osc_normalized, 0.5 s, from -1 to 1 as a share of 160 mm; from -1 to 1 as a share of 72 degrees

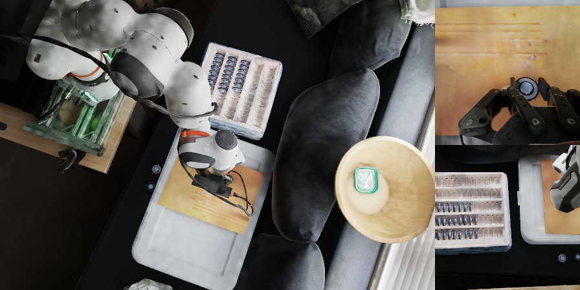R 479 -183 -140, -5 -29 -96, -100 1 5, 41. Camera 553 -318 1200, -7 20 -98, 94 34 0

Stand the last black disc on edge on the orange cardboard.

[-0.059, 0.098, 0.009, 0.257, 0.004, -0.005, 0.97]
